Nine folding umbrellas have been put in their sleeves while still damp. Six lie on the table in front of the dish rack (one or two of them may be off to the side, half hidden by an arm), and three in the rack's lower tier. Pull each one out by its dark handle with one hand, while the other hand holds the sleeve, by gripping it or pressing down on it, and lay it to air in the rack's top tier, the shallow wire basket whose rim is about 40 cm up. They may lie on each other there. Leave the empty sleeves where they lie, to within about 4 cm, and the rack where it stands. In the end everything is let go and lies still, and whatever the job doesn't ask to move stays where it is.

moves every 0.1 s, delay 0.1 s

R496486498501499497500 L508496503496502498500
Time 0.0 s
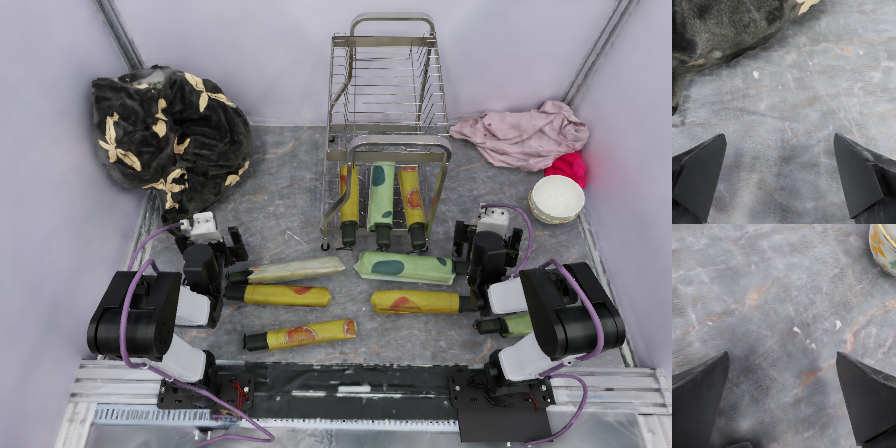C559 R588732378530537588595484474088 L424728378487527595599495515088

R492472496503498493500 L516492507492503495500
R486461490505497490500 L523486512489504493500
R481455485507496487500 L527477518489504491500
R481461479505497485500 L527482515486504491500
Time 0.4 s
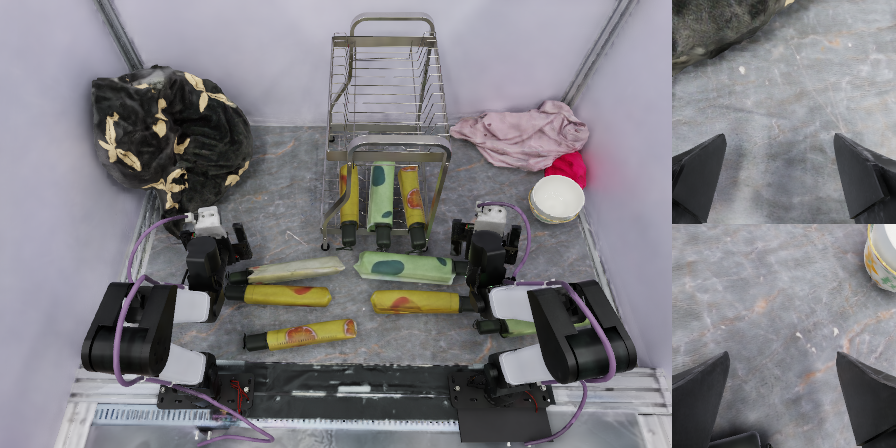C559 R584724377528531591596481477088 L429726380491534594599493512088

R491479480501499486500 L519495506486503493500
R491486477500500485500 L520499503484503492500
R488489474500501484500 L523496504485504491500
R479485469501499482500 L530486510486505490500
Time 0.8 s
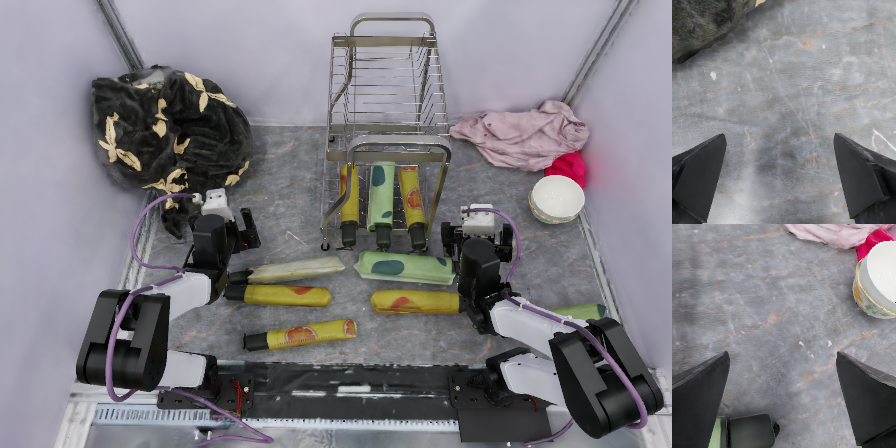C559 R578715373525523594594472482088 L434724383496547588599489510088

R484484476503500486500 L526485510490504491500
R488485477504501485500 L528490508487505491500
R487489476504502483500 L528495506484505491500
R480488473504500482500 L532492509483505490500
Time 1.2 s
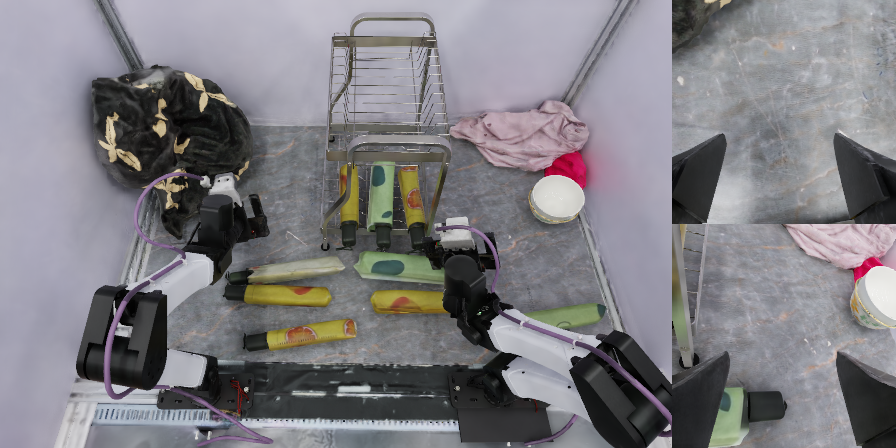C559 R568711366521517596591460487088 L442720386504555583598483507088

R472484476507497482500 L536487512482506489500
R473484479509498482500 L541487510481507488500
R480488484508500485500 L535490507482506489500
R477487487509498485500 L537491504481506488475
